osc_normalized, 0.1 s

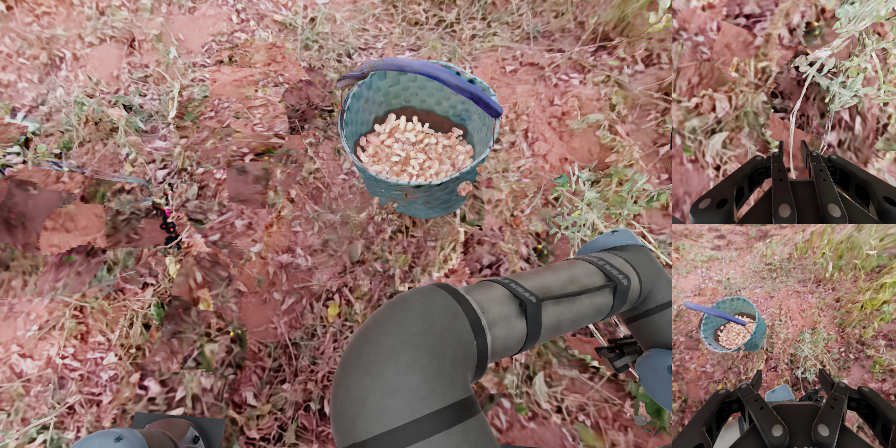R 373 -360 485, 51 2 -86, 2 -100 -1, 88. L 253 -465 53, 15 9 -99, 51 -86 0, 30. Camera 75 6 813, 47 6 -88, 8 -100 -3

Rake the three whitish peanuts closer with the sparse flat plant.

[0.000, 0.000, 0.000, 0.000, 0.000, 0.000, -1.00, 0.002, 0.001, -0.006, 0.000, 0.000, 0.000, 0.32]
